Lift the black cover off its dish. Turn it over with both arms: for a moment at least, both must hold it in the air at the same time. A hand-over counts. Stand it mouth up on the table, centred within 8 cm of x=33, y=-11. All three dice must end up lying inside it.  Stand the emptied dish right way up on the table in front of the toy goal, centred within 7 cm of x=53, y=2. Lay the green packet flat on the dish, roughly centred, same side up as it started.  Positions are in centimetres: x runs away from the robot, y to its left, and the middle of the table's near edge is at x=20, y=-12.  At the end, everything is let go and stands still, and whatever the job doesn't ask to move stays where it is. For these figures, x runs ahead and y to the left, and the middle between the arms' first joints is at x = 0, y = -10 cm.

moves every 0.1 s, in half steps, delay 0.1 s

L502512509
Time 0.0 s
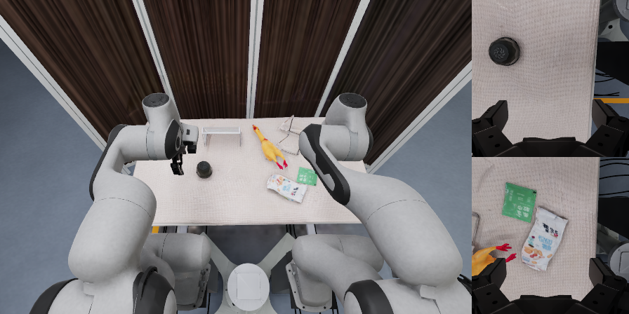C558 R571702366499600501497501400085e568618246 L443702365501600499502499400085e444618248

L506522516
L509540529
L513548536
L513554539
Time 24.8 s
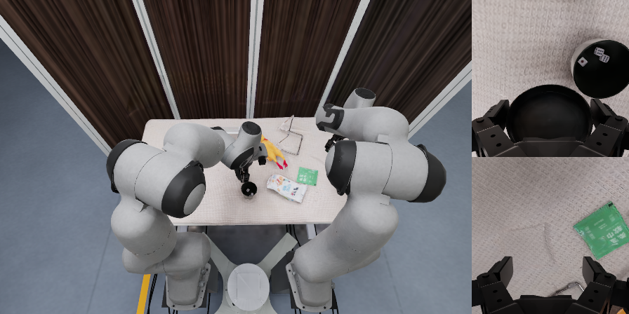C558 R607737408500600499422500437072e572615311 L499752382496600501519501402081e453614307

R490506498 L484510530505498461490
R479514494 L482510534507498462490
R462528490 L484514533507498462490
R454534490 L486518533507500459490
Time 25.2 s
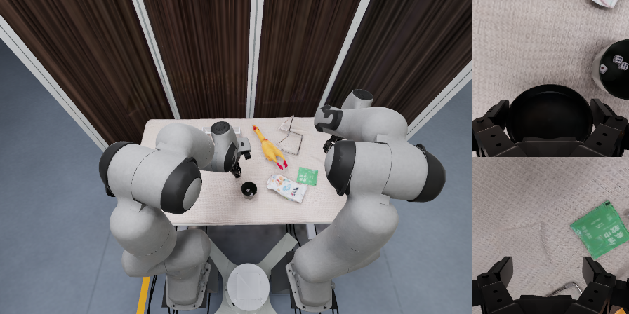C558 R604740407500600499422499437072e571615312 L494754389523597506521501402081e450614309

R448538489500502500500 L483518536507500459490
R451536490 L485518540508498458490
R451536490 L483520541510498460490
R450536488 L482524540508498461490
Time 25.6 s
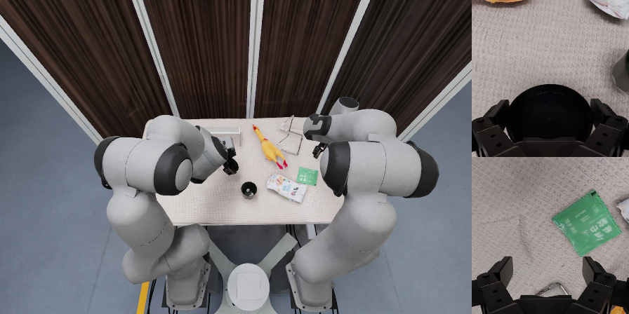C558 R593748404499600499422499438072e569616313 L489758396548587511522501402081e441618318

R448538487502502499500 L480526541508498461490
R450538488 L479526543510498460490
R454540490 L477526544510498460490
R457544490 L477526541508498461490
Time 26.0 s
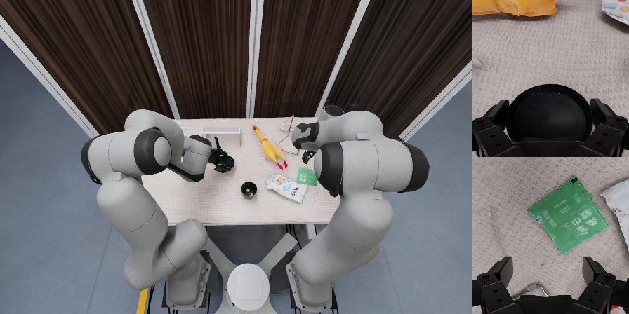C558 R582756401500600499421499438072e566617316 L484764404570570517523500403081e426627329

R467552492 L479526543508498464490
R475552495 L482524537509498468490
R489534499 L490514525506498479490
R496526501 L496510514502498487490
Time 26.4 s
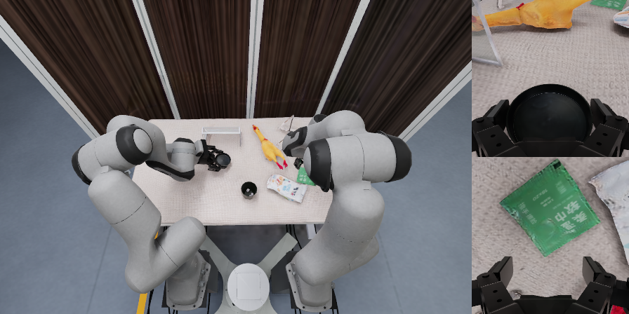C558 R577765400500600499421499438072e562620321 L479769410582553521525500403081e413638336

R498524501 L502506509502500493490
R498530501 L501510510502500493490
R497526503 L496510511500500494490
R498514504 L498506507500500494490
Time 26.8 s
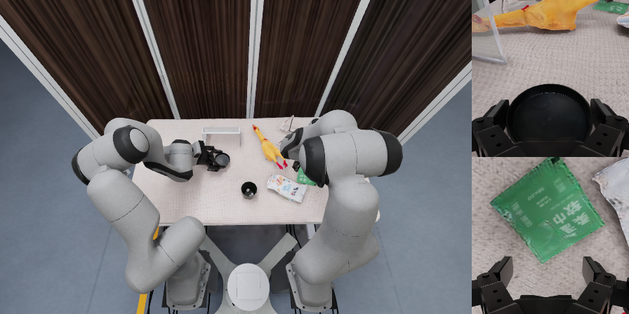C558 R577771400500600499421499438072e561622325 L478771411584549522525500403081e409642338

R500510503 L502504506
R501514502 L503508503
R500516500 L501510504
R500514503 L501512504
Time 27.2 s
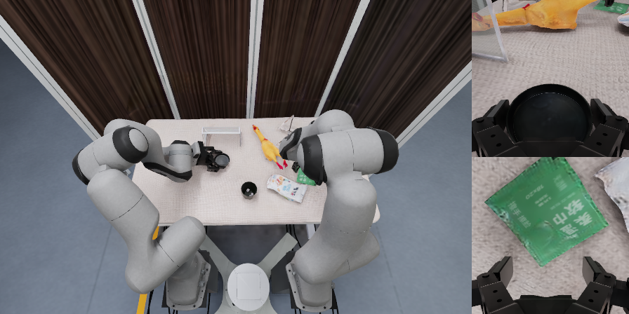C558 R577774400500600499421499438072e560624328 L478773412585548522525500403081e408644339

R500510503 L502510506
R500504503 L504504505500500497514
L503500503
hold
